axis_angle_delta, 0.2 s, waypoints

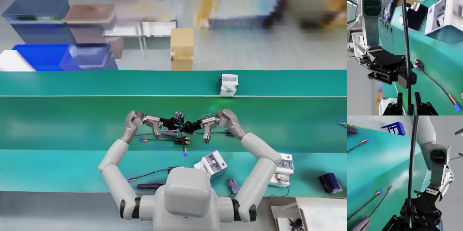R 448 21 301, -14 95 -30, 31 32 89, 6. L 486 25 286, -4 -95 -30, -36 29 -88, 21. Camera -103 25 1312, 54 4 -84, 2 -100 -3

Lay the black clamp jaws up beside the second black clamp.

right position: 1.2 -8.1 -4.6; rotation: -0.50 0.15 -0.86 19.7; gripper: 0.0
left position: 1.3 6.1 -2.8; rotation: 0.58 0.34 0.74 17.4; gripper: 2.6
